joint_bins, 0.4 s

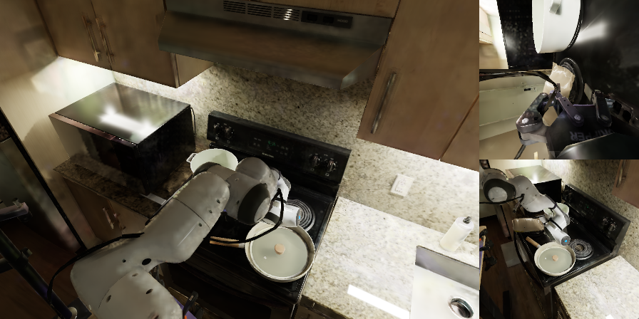R joints 2 73 1 -79 74 108 117, 588 240 71, -12 91 -40, 10 -38 -92, 57. Camera -57 -325 1097, 60 47 -65, 62 -78 0

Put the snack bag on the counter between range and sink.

128 128 128 127 130 128 128 167
